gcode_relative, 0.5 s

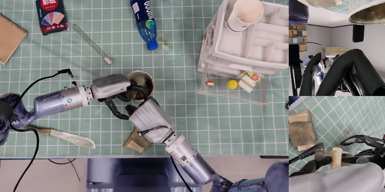R 373 4 151, 23 41 -88, 58 67 46, 20, tips 2 96 115, -12 116 143, -13 78 80, -33 85 79, -50 86 72. L 379 16 157, -67 -70 -24, 72 -69 -1, 68, tips 18 84 131, 35 141 146, 29 86 80, 43 86 70, 61 88 61. Camera 347 -27 801, 11 2 -99, 3 -100 -2

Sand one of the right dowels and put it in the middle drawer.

T1 G91 G1 X0.0 Y0.0 Z0.0 A0.0 B0.0 C0.0 S0.0
T2 G91 G1 X-3.3 Y-3.4 Z-3.8 A0.3 B0.1 C-0.1 S0.0
T2 M100 (thumb) -1.5 4.0 -4.6
T2 M100 (index) 0.7 -9.8 -0.7
